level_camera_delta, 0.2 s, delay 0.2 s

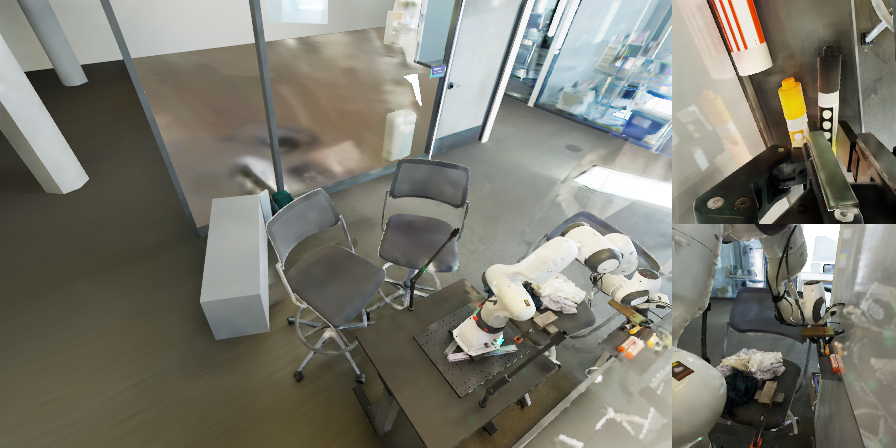R 1395 1349 821, 32 94 -10, -25 18 95, 19. Camera 1484, 0 66 75, 100 0 0

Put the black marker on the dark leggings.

R500505503500500500500
